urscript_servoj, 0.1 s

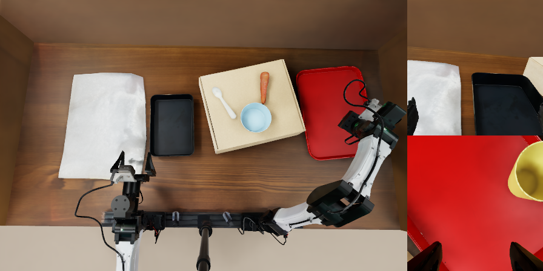R joints -41 113 98 -49 -4 -7, 374 -548 159, 38 -20 -90, -54 -84 -4, 55. L joints 2 1 1 -5 2 -6, 243 242 184, 100 -4 -8, -3 -99 12, 95. Camera 154 0 1056, 18 0 -98, 1 -100 0
servoj([-0.7111, 1.9647, 1.7049, -0.8632, -0.0722, -0.1177]) # right
rq_move(107) # right
servoj([0.0353, 0.0130, 0.0122, -0.0854, 0.0407, -0.0979]) # left
rq_move(0) # left

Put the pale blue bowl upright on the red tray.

servoj([-0.6424, 1.8387, 1.6266, -0.8942, -0.1270, -0.1698]) # right
rq_move(147) # right
